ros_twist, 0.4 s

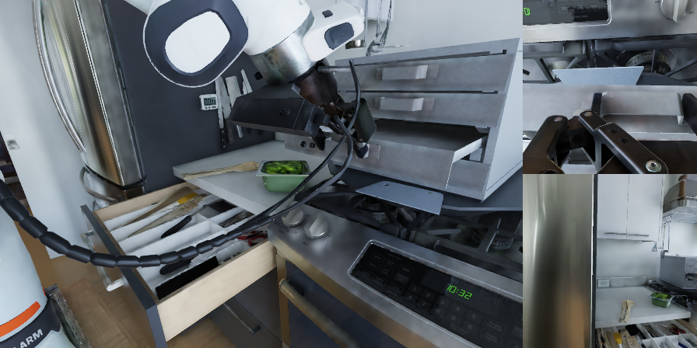R 465 -285 218, 59 -10 -80, 16 99 -1, 75. Camera 60 -500 339, 66 67 -33, 69 -72 -7

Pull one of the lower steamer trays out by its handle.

twist: {linear: {x: 0.000, y: 0.001, z: -0.001}, angular: {x: 0.00, y: 0.00, z: 0.00}}
gripper: {position: 0.063}
